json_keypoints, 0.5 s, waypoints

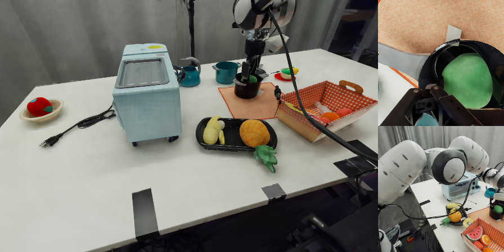R 743 -131 75, -1 1 -100, -50 87 1, 62. Camera 147 393 434, 73 -28 -63, -39 -92 -4
{"arm": {"points": [744.3, -132.1, 195.0, 762.9, -166.6, 74.5, 722.4, -95.5, 75.6]}}

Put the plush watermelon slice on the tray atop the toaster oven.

{"arm": {"points": [748.6, -132.9, 190.3, 770.4, -172.3, 70.1, 725.2, -92.9, 70.6]}}
